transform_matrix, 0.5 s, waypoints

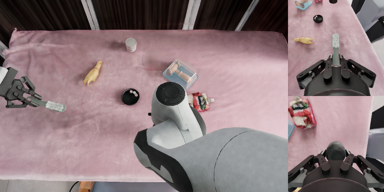R 411 -97 88, -2 0 -100, -100 8 2, 68. L 530 394 126, -14 -49 -86, -96 27 1, 22. Camera 224 -40 862, 39 1 -92, -3 -100 -2
right matrix: -0.080 -0.997 -0.018 0.411 -0.997 0.080 -0.001 -0.097 0.002 0.018 -1.000 0.088; gripper: 0.068
left matrix: -0.228 -0.963 -0.141 0.530 -0.832 0.268 -0.486 0.394 0.506 0.007 -0.863 0.126; gripper: 0.022

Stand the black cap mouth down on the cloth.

right matrix: -0.078 -0.997 0.001 0.391 -0.997 0.078 0.001 -0.113 -0.001 -0.001 -1.000 0.059; gripper: 0.028
left matrix: -0.227 -0.963 -0.142 0.530 -0.832 0.268 -0.485 0.394 0.506 0.008 -0.863 0.126; gripper: 0.000
